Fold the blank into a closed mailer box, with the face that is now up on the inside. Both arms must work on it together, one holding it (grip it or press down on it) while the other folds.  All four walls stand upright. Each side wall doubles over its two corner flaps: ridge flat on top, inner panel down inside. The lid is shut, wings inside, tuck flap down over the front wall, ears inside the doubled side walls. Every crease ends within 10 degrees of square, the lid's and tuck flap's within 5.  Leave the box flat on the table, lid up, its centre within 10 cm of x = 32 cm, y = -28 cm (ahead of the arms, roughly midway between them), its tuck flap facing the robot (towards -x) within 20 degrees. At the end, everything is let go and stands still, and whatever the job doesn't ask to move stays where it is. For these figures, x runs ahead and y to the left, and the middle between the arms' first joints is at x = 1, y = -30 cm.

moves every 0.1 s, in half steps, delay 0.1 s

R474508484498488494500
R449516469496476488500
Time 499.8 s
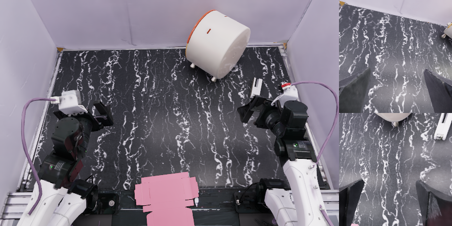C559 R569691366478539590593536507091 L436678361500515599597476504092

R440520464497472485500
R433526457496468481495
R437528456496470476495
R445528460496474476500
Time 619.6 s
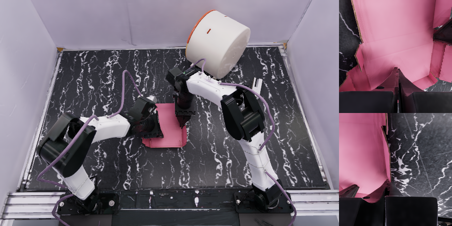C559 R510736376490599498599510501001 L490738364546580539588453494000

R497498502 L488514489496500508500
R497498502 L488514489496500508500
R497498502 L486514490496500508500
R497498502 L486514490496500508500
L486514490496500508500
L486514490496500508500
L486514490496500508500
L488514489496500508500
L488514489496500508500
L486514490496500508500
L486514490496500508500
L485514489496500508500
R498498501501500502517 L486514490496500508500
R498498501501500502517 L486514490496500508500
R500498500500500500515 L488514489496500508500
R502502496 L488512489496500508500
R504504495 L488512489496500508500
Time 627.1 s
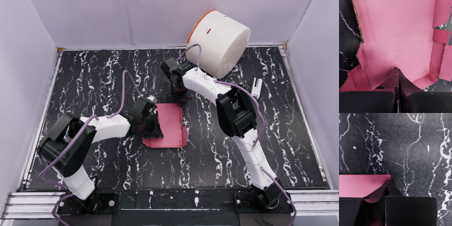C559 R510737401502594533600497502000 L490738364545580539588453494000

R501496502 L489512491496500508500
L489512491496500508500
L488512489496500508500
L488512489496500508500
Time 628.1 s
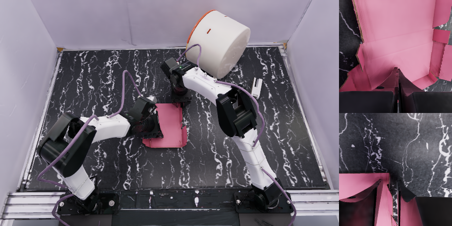C559 R510737400502595532600497501025 L490738364545580539588453494000

R497498502 L489512491496500508500
L488512489496500508500
L489512491496500508500
L488512489496500508500
L489512491496500508500
L488512489496500508500
L488512489496500508500
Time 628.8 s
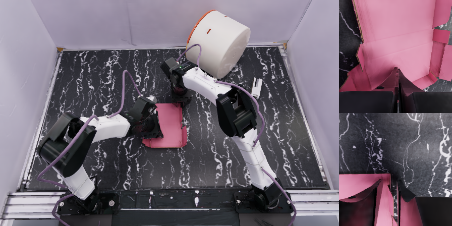C559 R510737401502595532600498501025 L490738364545580539588453494000

L489512491496500508500
L489512491496500508500
L489512491496500508500
L489512491496500508500
L489512491496500508500
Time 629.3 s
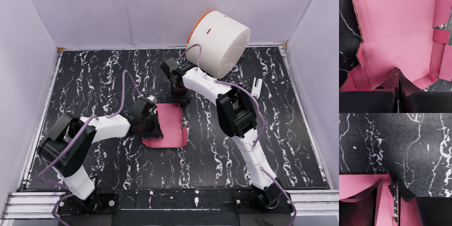C559 R510737401502595533600498501025 L490738364545580539588453494000

L489512491496500508500
L488512489496500508500
R502480496 L489512491496500508500
R505462494 L489512491496500508500
R506446491 L488512489496500508500
R508430490 L489512491496500508500
R502434467492500499508 L489512491496500508500
R495442445482500498508 L488512489496500508500
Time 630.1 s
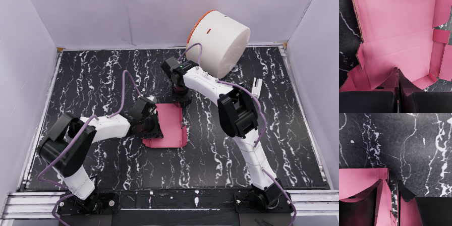C559 R511734399503595531600497501026 L490738364545580539588453494000

R488450428474500498511 L489512491496500508500
R485458413467500498505 L488512489496500508500
R481464438474498501500 L489512491496500508500
R482470467482500503500 L488512489496500508500
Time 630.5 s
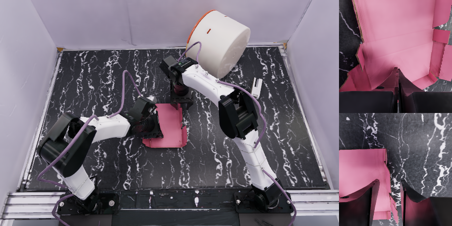C559 R511729392506597522600494501037 L490738364545580539588453494000

R485496493490500502500 L489512491496500508500
R487526502491500501500 L488512489496500508500
R490542500489500498500 L489512491496500508500
R492552499489500498500 L489512491496500508500
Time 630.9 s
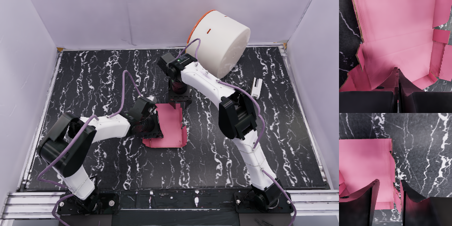C559 R509726391504598521600495501037 L490738364545580539588453494000

R488546501490500500500 L488512489496500508500
R488538504494500502500 L489512491496500508500
R488534504 L489512491496500508500
R490534502 L488512489496500508500
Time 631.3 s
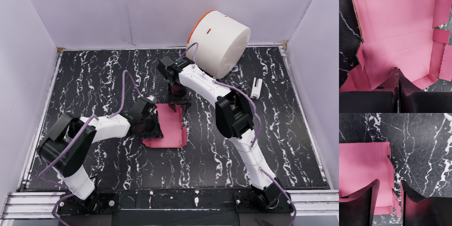C559 R509731391506598518600493501037 L490738364545580539588453494000

R492536499 L488512489496500508500
R495540496494500502500 L488512489496500508500
R500544490493500500500 L489512491496500508500
R500542490493500500500 L489512491496500508500
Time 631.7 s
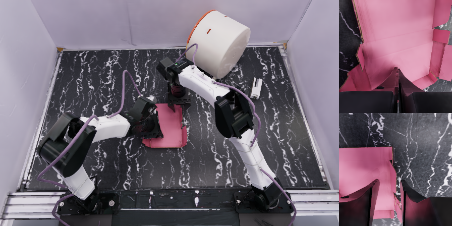C559 R509733391506598519600494501037 L490738364545580539588453494000

R499534491494500502500 L489512491496500508500
R495522493 L489512491496500508500
R494514495 L489512491496500508500
R494510495 L489512491496500508500
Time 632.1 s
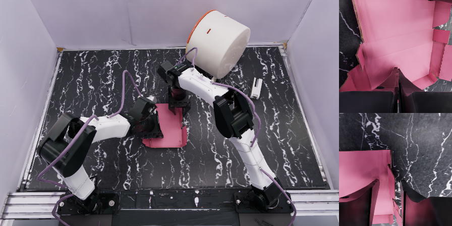C559 R509736391506598518600494501037 L490738364545580539588453494000

R494508495 L489512491496500508500
R495508493494500502500 L489512491496500508500
R495508493 L488512489496500508500
R497508495 L487512492496500508500
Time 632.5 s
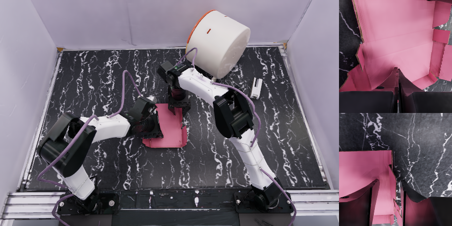C559 R509736390505598518600495501037 L490738364545580539588453494000

R499508496 L489512491496500508500
R499508498 L488512489496500508500
R500506500 L488512489496500508500
R501504502 L488512489496500508500
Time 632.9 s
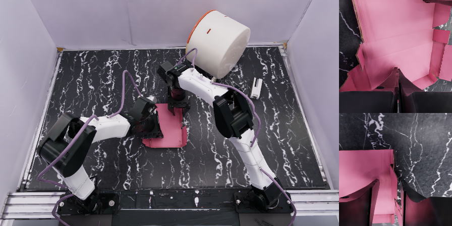C559 R508737390504599516600495501037 L490738364545580539588453494000

L488512489496500508500
L486512490496500508500
L489512491496500508500
R500496500502500499488 L489512491496500508500
